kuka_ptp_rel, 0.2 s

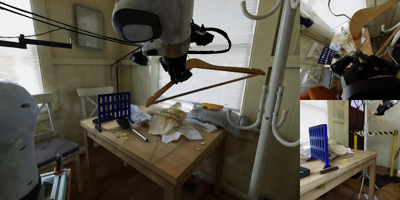R joints 31 -33 -28 -150 46 149 135, 494 98 395, 49 63 -61, 38 -78 -50, 20. Camera 168 -375 443, 41 88 -23, 91 -42 1

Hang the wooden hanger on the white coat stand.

PTP_REL {A1 2.47, A2 -1.01, A3 -6.54, A4 3.14, A5 12.30, A6 0.68, A7 -7.28}
GRIP(0.3)
